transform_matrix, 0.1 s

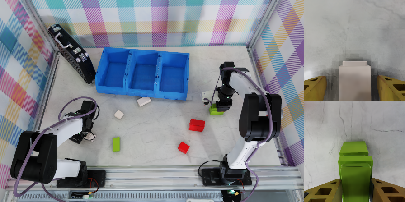R 313 -314 62, 0 1 -100, 100 1 0, 31. L 212 350 16, 21 46 -86, 91 -41 0, 58. Camera -165 -12 950, 50 1 -87, -1 -100 -2
right matrix: -0.014 1.000 0.003 0.313 1.000 0.014 0.006 -0.314 0.006 0.003 -1.000 0.062; gripper: 0.031
left matrix: 0.351 0.913 0.206 0.212 0.790 -0.407 0.457 0.350 0.502 0.002 -0.865 0.016; gripper: 0.058

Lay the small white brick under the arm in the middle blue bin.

right matrix: -0.014 1.000 0.003 0.313 1.000 0.014 0.006 -0.314 0.005 0.003 -1.000 0.062; gripper: 0.000
left matrix: 0.350 0.911 0.217 0.213 0.793 -0.411 0.450 0.350 0.499 0.015 -0.866 0.015; gripper: 0.057
